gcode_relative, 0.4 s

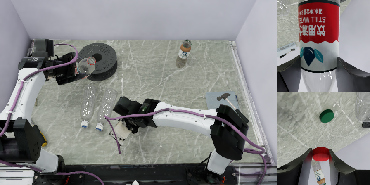R 244 0 106, 42 19 -89, 50 77 40, 30. L 380 208 224, 51 -41 -75, 86 23 46, 54. Camera -176 13 948, 52 -3 -86, -2 -100 2

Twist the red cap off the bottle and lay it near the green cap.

T1 G91 G1 X-1.1 Y16.5 Z-19.2 A-4.5 B6.7 C5.3 S15.8
T2 G91 G1 X22.2 Y38.8 Z-26.1 A-6.6 B6.5 C5.4 S40.9
